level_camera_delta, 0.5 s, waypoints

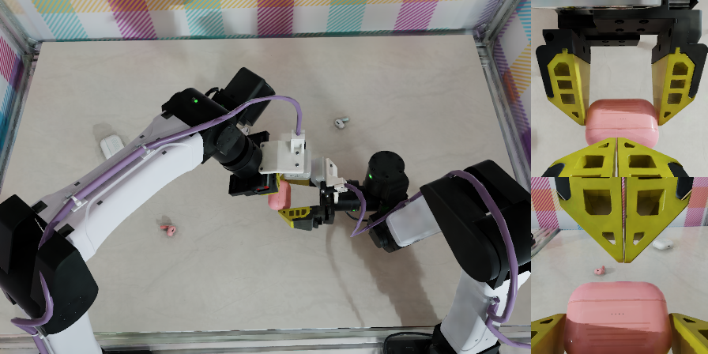R 31 708 292, -100 7 4, 4 1 100, 60. L 10 661 297, 48 88 -3, -5 -1 -100, 0. Camera 812, -1 91 42, 100 1 0

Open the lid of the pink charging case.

R500499503501502500459 L502500498499501499500
